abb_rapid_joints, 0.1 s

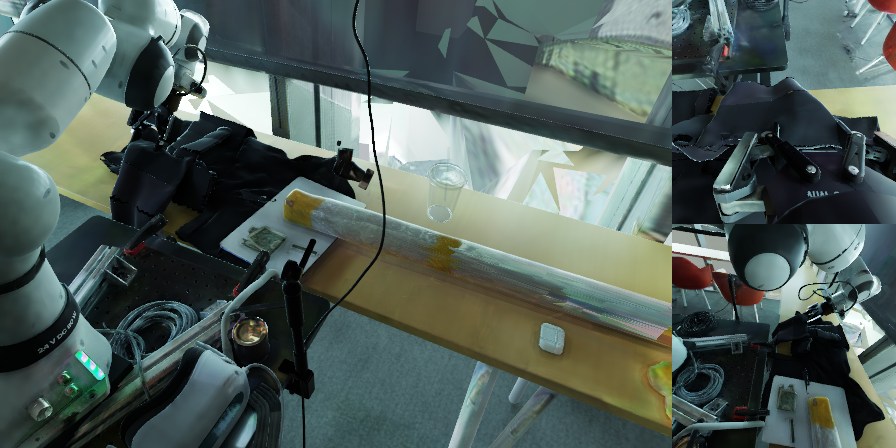R joints 12 74 27 -47 -3 79 33, 505 329 95, -72 3 -69, 5 100 -1, 78. Camera -152 -544 745, 66 34 -67, 47 -89 0
MoveAbsJ [11.9,74.5,26.6,-47.1,-3.4,78.7,32.9], vmax, fine, tool0;
g_MoveTo 77.9;

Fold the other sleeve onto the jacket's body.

MoveAbsJ [12.1,74.4,25.9,-46.7,-4.6,79.6,32.2], vmax, fine, tool0;
g_MoveTo 38.7;
